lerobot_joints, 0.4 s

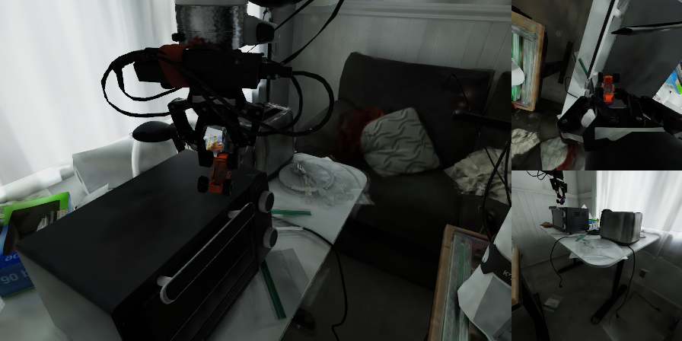R joints 0 -8 25 -127 2 120 91, 458 218 277, 0 -1 -100, 92 40 0, 52. Camera 184 542 505, 46 -73 -50, -84 -55 2
{"j1.pos": 0.2, "j2.pos": -8.3, "j3.pos": 24.9, "j4.pos": -126.7, "j5.pos": 2.1, "j6.pos": 119.7, "j7.pos": 91.4, "grip.pos": 59}

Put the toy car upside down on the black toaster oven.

{"j1.pos": -1.2, "j2.pos": -3.8, "j3.pos": 22.4, "j4.pos": -124.8, "j5.pos": 0.7, "j6.pos": 122.1, "j7.pos": 88.4, "grip.pos": 14}
